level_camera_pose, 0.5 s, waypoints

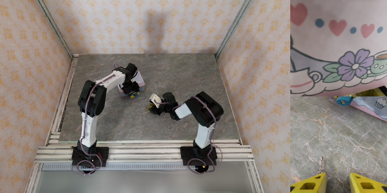R 43 949 459, -73 57 38, 48 3 88, 25. L -58 914 531, 30 95 2, 87 -28 41, 23. Camera 963, 1 87 49, 100 -1 0
R511737365427557538548503588025 L486729383530595502587472541023

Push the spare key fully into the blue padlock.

R509738364426556537545501589024 L486729383530595502587472541000
